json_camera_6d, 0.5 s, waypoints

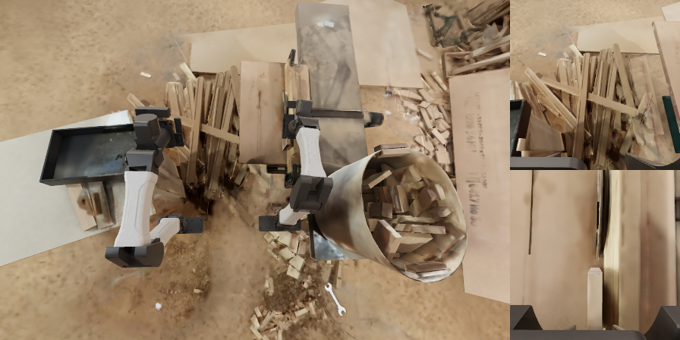R 155 -153 939, -9 -19 98, 100 2 10, 41. L -316 -129 768, -7 -57 82, 100 0 8, 73. Camera 972, 9 -21 -97
{"right": {"position": [0.155, -0.153, 0.939], "rotation": [0.037, -0.981, -0.192, 0.995, 0.018, 0.097], "gripper": 0.041}, "left": {"position": [-0.316, -0.129, 0.768], "rotation": [0.045, -0.819, -0.573, 0.997, -0.002, 0.082], "gripper": 0.073}}

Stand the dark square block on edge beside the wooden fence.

{"right": {"position": [0.163, -0.136, 0.842], "rotation": [0.046, -0.942, -0.332, 0.995, 0.015, 0.094], "gripper": 0.050}, "left": {"position": [-0.316, -0.129, 0.768], "rotation": [0.045, -0.820, -0.571, 0.997, -0.002, 0.082], "gripper": 0.073}}
